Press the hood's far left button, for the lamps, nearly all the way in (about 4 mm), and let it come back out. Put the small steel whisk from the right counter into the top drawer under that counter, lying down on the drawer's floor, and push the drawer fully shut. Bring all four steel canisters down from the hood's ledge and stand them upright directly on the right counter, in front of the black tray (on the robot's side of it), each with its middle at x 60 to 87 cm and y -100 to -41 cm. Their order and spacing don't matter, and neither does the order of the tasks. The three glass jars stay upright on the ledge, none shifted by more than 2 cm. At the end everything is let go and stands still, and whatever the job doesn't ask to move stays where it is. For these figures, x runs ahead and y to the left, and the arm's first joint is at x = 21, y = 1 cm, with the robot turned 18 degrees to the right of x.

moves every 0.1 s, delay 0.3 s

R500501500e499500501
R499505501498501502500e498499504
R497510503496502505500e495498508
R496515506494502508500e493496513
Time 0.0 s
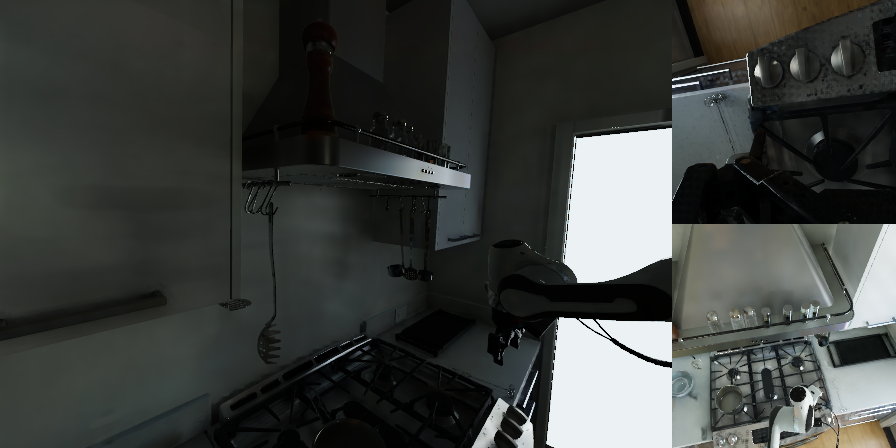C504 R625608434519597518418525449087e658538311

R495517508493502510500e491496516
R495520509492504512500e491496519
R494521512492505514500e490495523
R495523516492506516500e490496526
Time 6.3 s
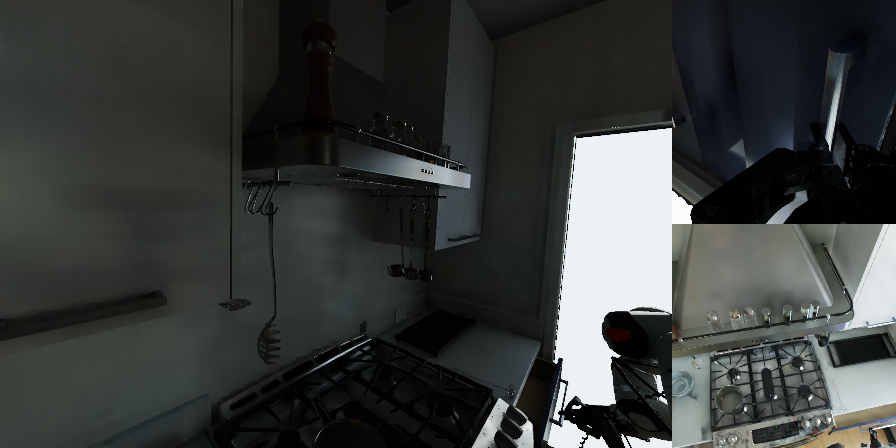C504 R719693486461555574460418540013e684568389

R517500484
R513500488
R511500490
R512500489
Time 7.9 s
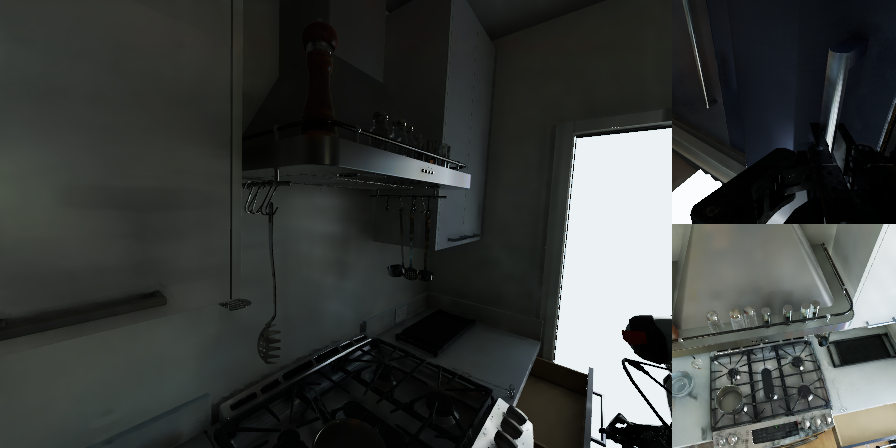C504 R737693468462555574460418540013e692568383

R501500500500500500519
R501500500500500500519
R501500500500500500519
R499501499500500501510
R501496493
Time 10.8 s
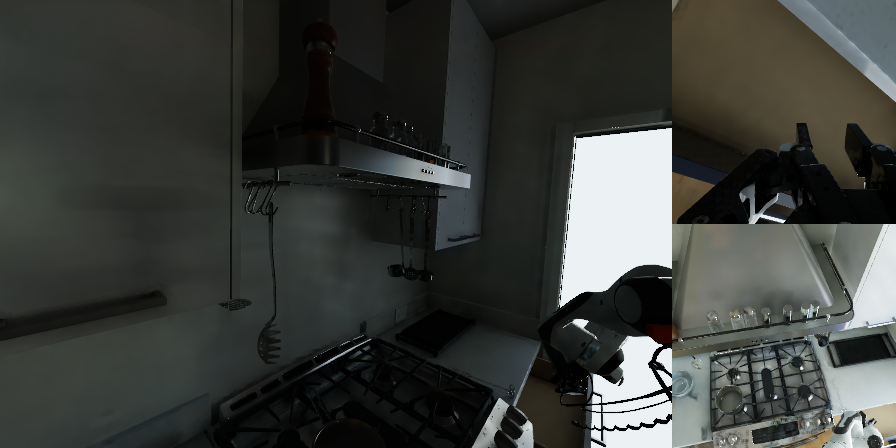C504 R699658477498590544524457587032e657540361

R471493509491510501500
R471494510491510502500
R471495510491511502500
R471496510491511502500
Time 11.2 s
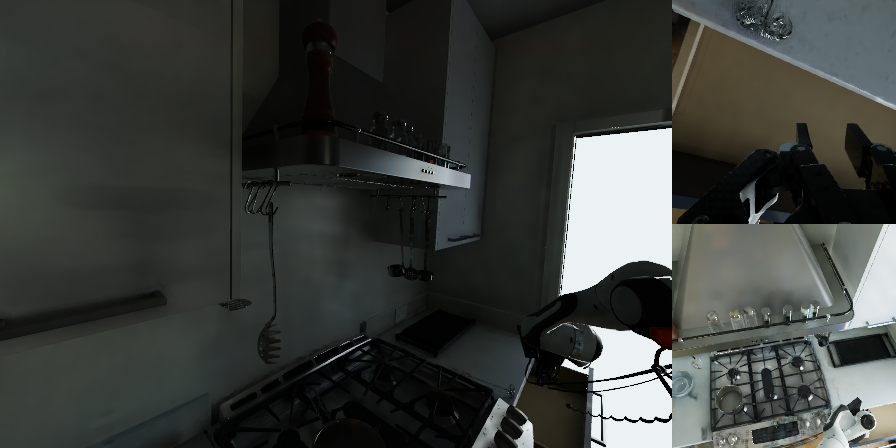C504 R684655482502595531540471587032e654541362

R469497511492511502500
R470500510491511502500
R471503510491510501500
R482502507495506501500
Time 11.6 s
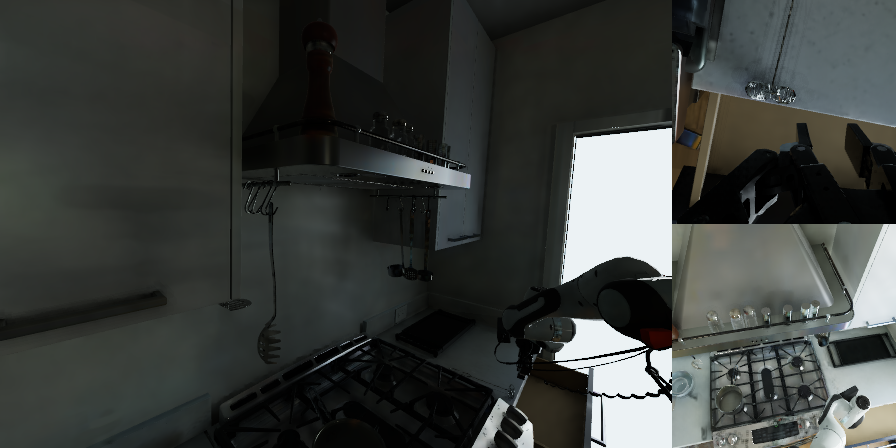C504 R673653485502598521554481582032e651542365

R486504505496505501500
R487505502496506502500
R482505505495505501500
R485504505496504501500
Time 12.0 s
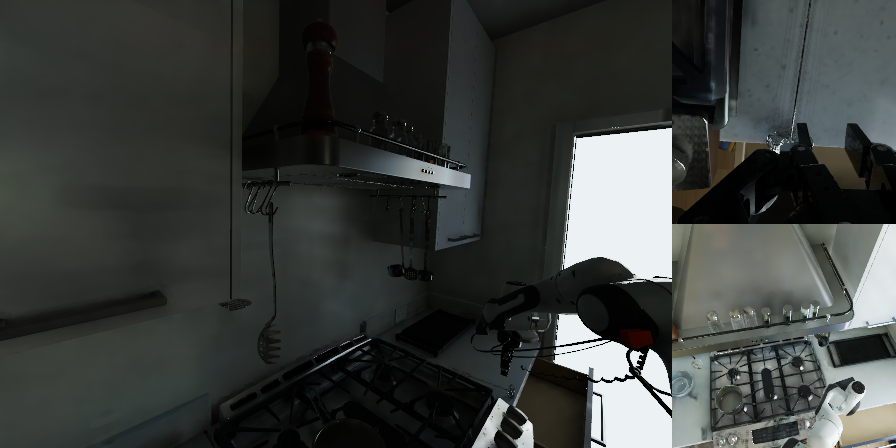C504 R662654488502599510565491576032e646546372

R490503503497504501500
R492502502498503501500
R492503502498502501500
R492503502498502501500
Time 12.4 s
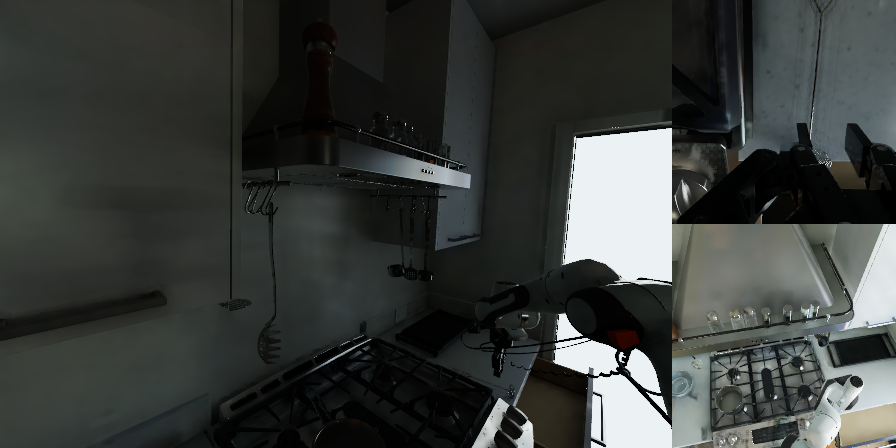C504 R657656490502600504569496572032e645548376

R493503502498502501500
R492503502499502501500
R494502502
R497501501
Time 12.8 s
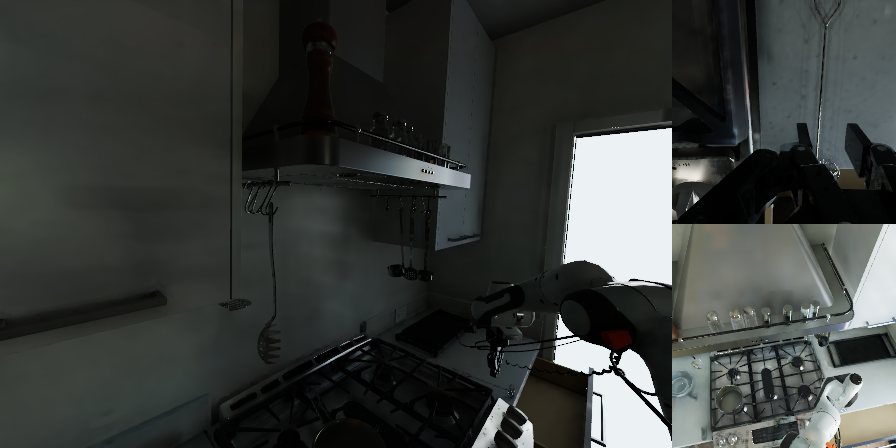C504 R654657491501600501572498570032e644549378

hold
hold
hold
R501507502499501501500
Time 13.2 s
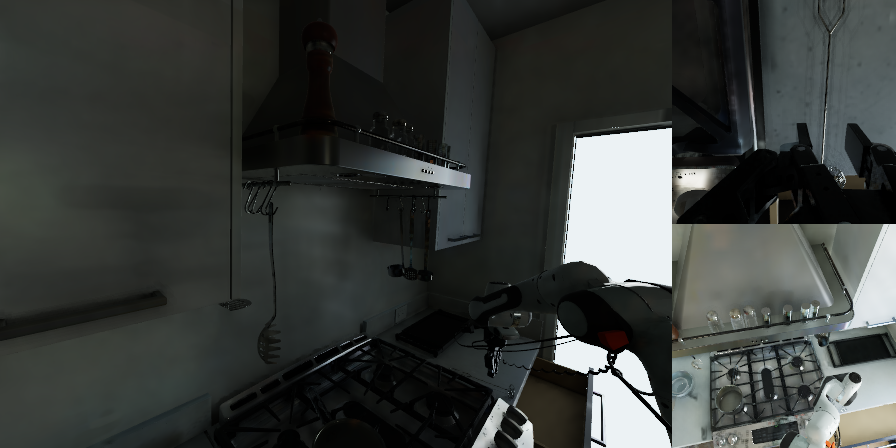C504 R653658491501600501573499569032e643550379

R502514504
R503521505500501500500
R501522504
R499518501
R500513500
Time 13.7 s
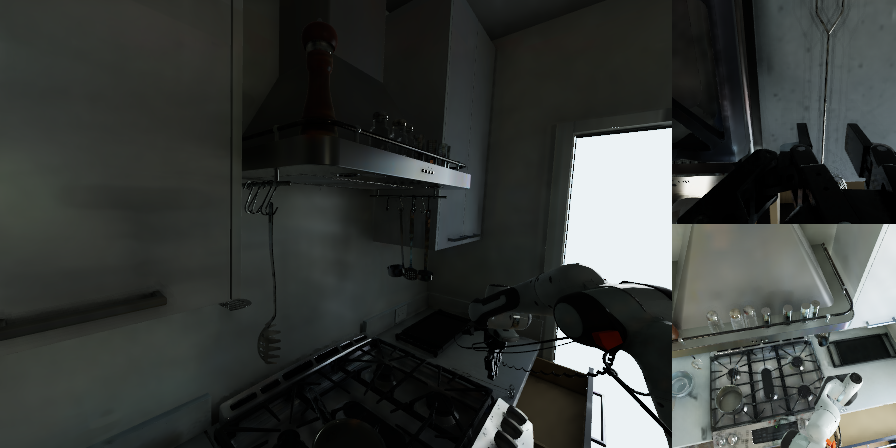C504 R654663492500600500574500568032e643552381

R500509500
R500508500
R499505500500500500468
R499502500500500500468
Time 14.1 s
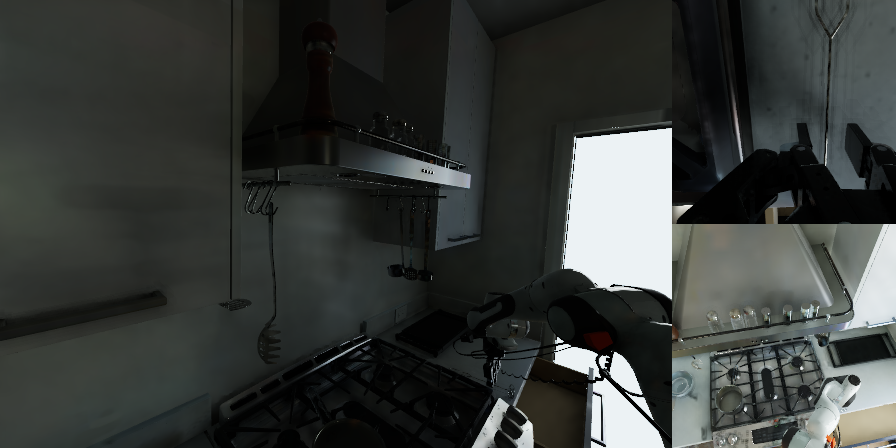C504 R654669493500600500574500567032e642554384

R499499500500500500471
R500500500500500500481
R500500500500500500492
hold
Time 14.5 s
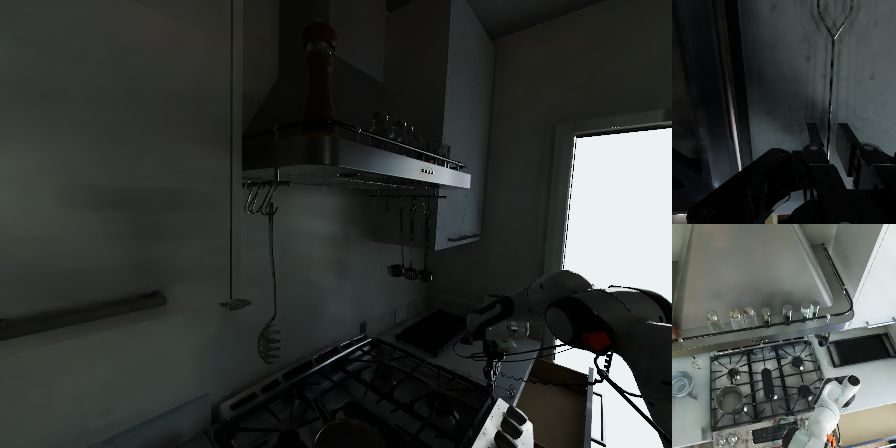C504 R654671493500600500574500567008e642555385

R500496500
R500492500
R500483499
R500478498
R500474498
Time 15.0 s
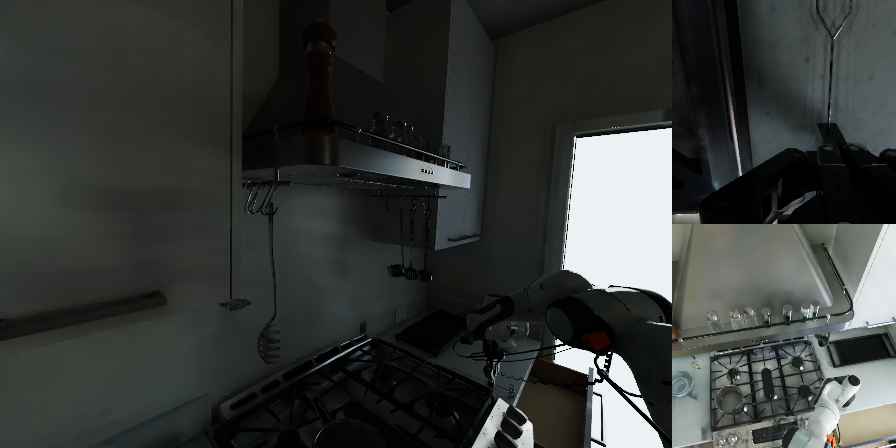C504 R653670493500600500574500567003e642555384

R501474499
R501478499
R501483499
R500493499
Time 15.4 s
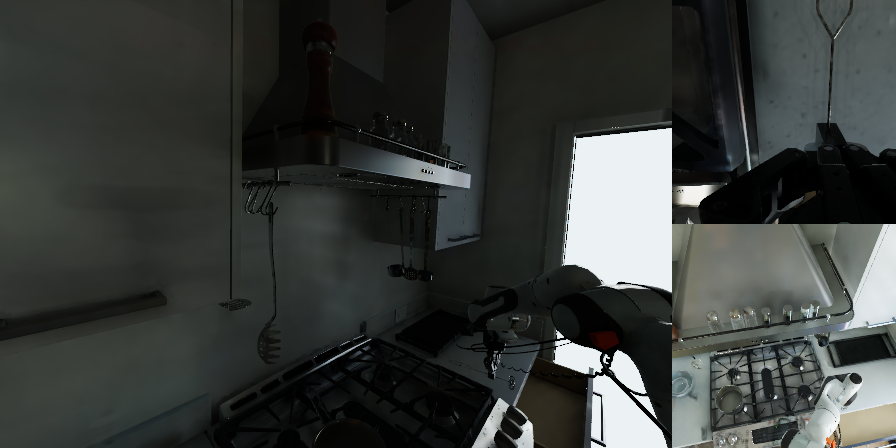C504 R653660493500600500574500567003e643552381

R501498499
hold
hold
hold
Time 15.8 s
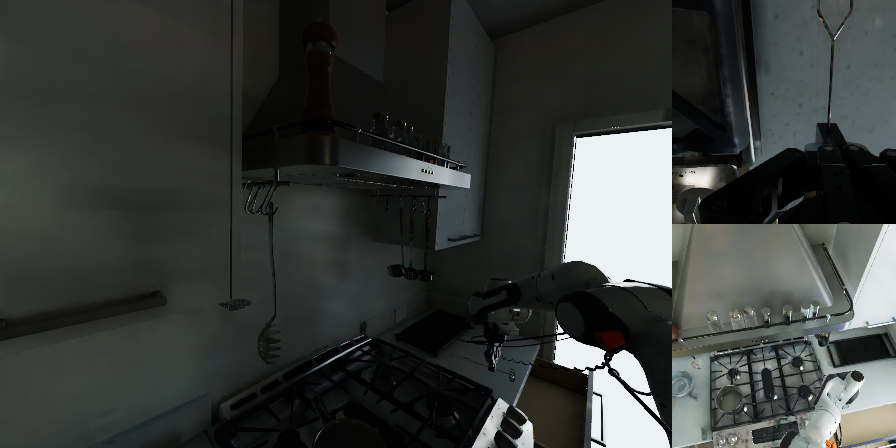C504 R653655493500600500574500567003e643551379

hold
R506500499500496500497
R511500499500492500497
R519501499500487500497
R522501499500483500497
R524501500500482501497
R524501500500482501497
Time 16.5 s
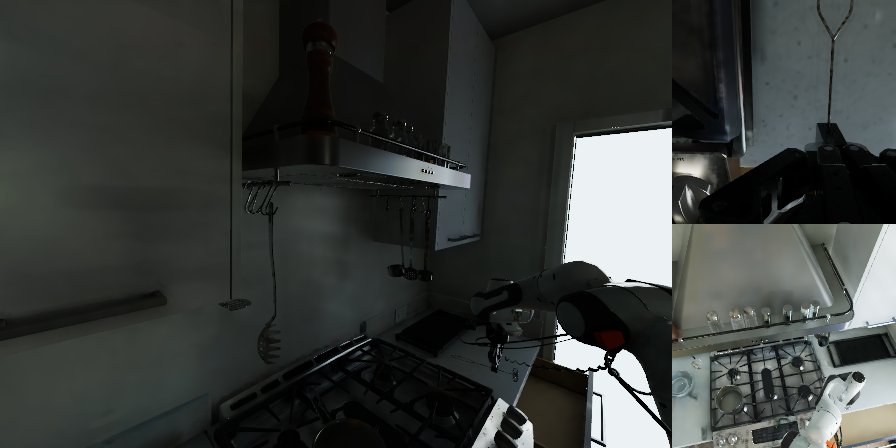C504 R657656492501600500568500574003e644551380

R523501501500481501497
R522501501500481500497
R523501501500482500497
R524501500500482500497
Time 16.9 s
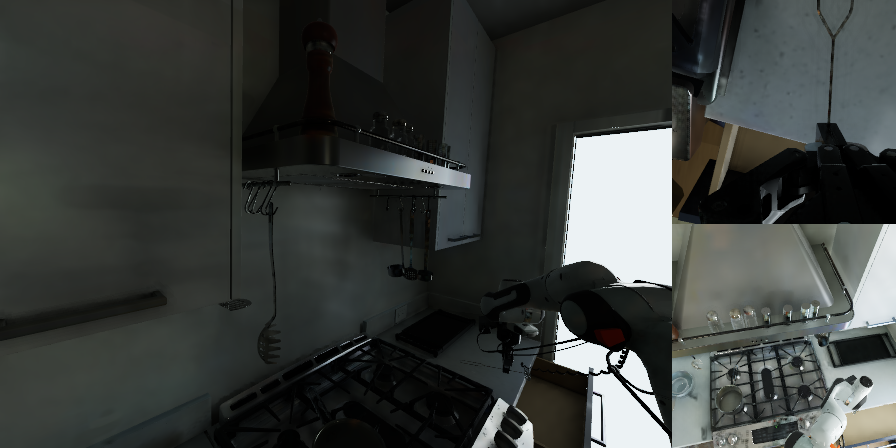C504 R667656492500600500545500589003e647551380

R524501500500482501497
R523501500500481501497
R523501500500481501497
R523501501500482500497
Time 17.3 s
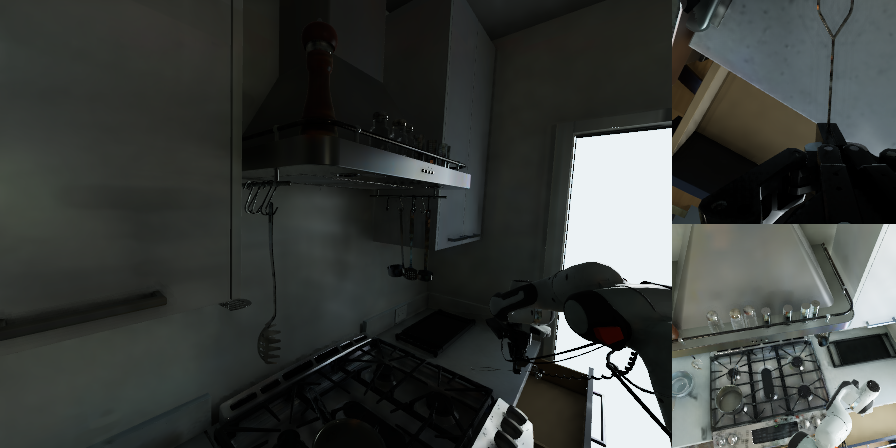C504 R677656492501600500519500598003e650551381

R523501501500482500497
R523501500500481500497
R523501500500482501497
R524500500500482501497
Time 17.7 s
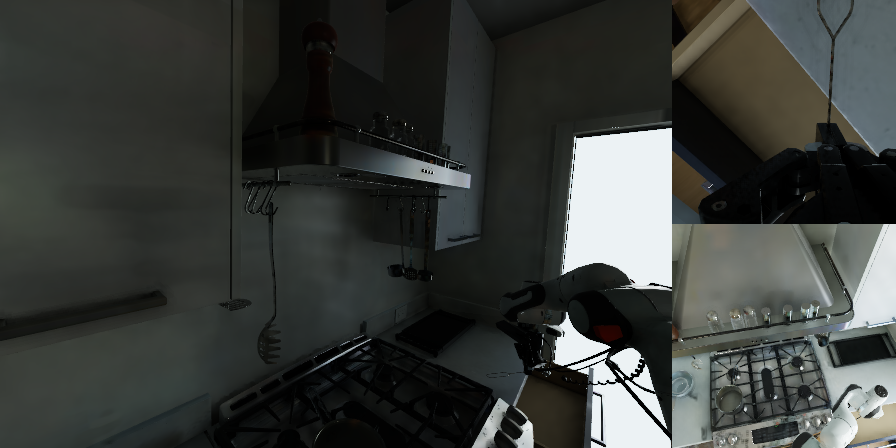C504 R689657491501600500487500599003e655552382

R523501501500481501497
R522502501500481501497
R520504501500482501497
R518505501500482500497
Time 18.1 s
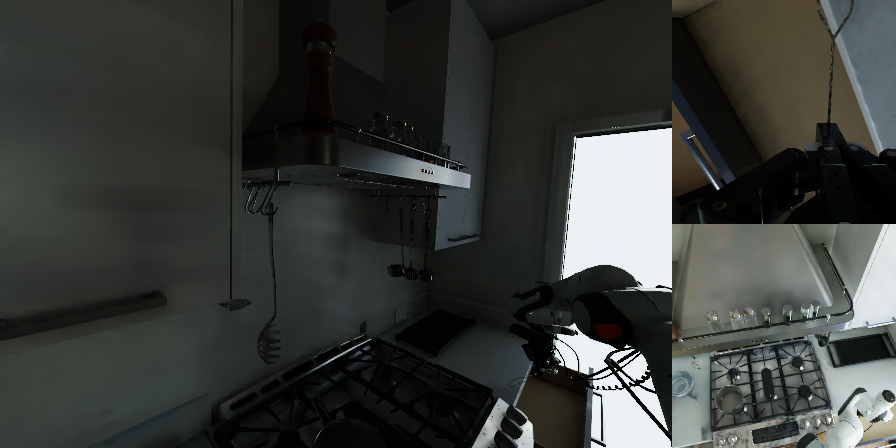C504 R698657491500600500463500593003e658554384

R516508501501482500497
R515510501501482500497
R514521500500490501497
R512530501
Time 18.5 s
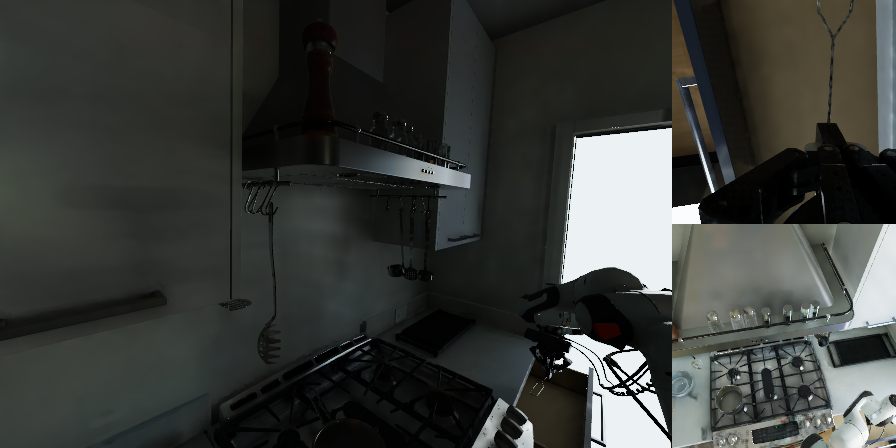C504 R707659491500600500436500577003e662556386

R509531503
R504531503
R501531502
R499533502
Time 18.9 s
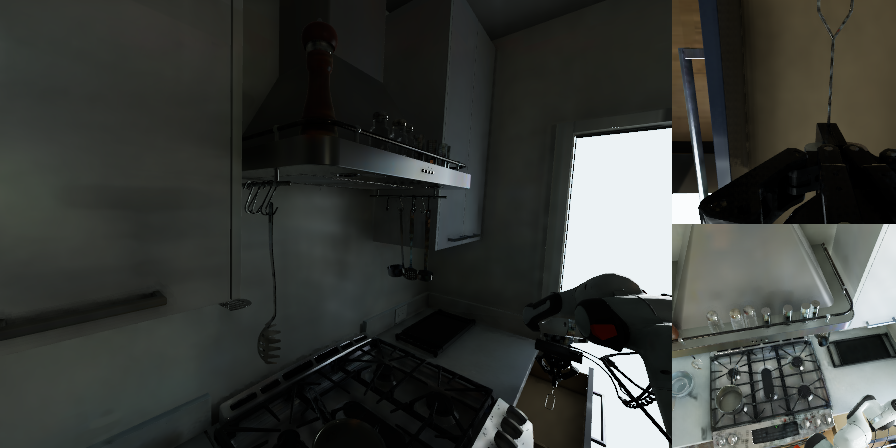C504 R712668490500600499430501571003e664559389

R500534502
R500532501
R500531501
R500533502
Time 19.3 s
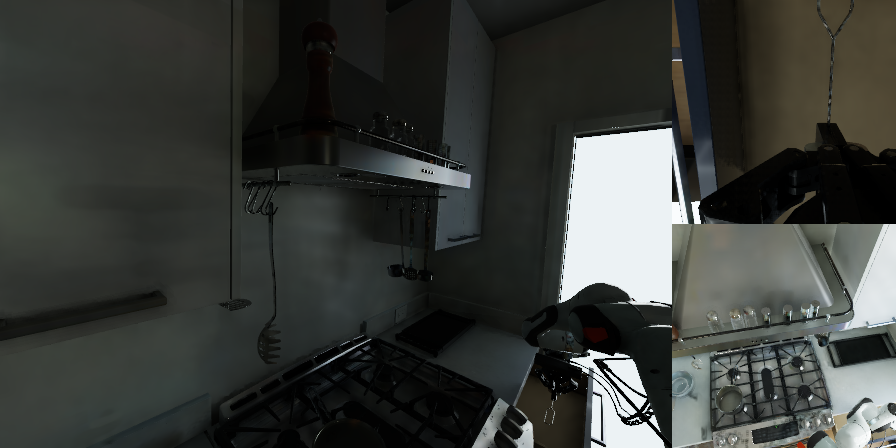C504 R712684490500600499430501571003e665565394

R500533502
R500532502
R500532503
R500533503
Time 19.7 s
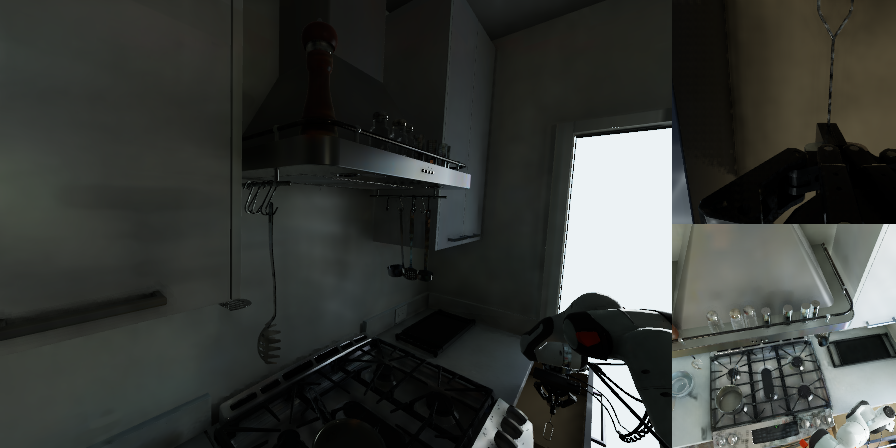C504 R712698490500600499430501571003e666572398

R501522503
R501514502
R499508502
R499512501
